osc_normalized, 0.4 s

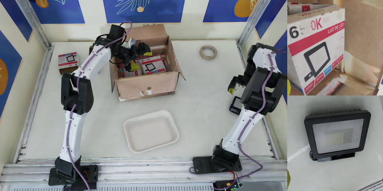R 284 -484 90, -29 -5 -96, -55 -81 21, 93. L 473 -27 169, 8 -80 -59, 11 -58 81, 93. Camera -175 18 942, 51 -3 -86, -7 -100 -1

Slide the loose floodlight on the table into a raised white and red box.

[0.000, 0.000, 0.000, 0.000, 0.000, 0.000, -1.00, -0.001, 0.113, 0.245, 0.125, -0.196, 0.061, -1.00]
